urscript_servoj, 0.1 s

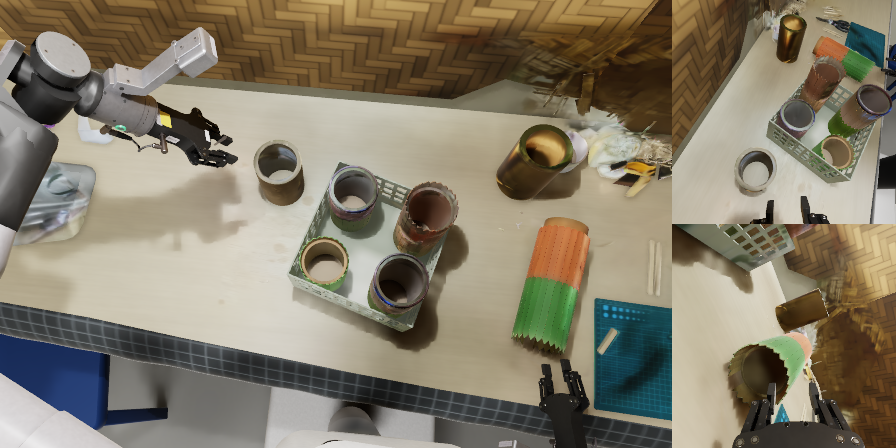R joints -65 -2 29 -110 -60 -42 -19, 196 -335 108, 98 8 -20, 22 -38 90, 37. L joints -106 63 108 -77 -51 30 -75, 478 265 312, 8 -59 -80, -93 -34 16, 30. Camera 173 61 1010, 27 3 -96, 10 -100 0
servoj([-1.1382, -0.0276, 0.5111, -1.9174, -1.0452, -0.7271, -0.3233]) # right
rq_move(121) # right
servoj([-1.8500, 1.0986, 1.8808, -1.3433, -0.8967, 0.5192, -1.3060]) # left
rq_move(146) # left

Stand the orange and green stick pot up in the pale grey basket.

servoj([-1.1229, -0.0028, 0.4703, -1.8686, -1.1710, -0.6745, -0.4794]) # right
rq_move(122) # right
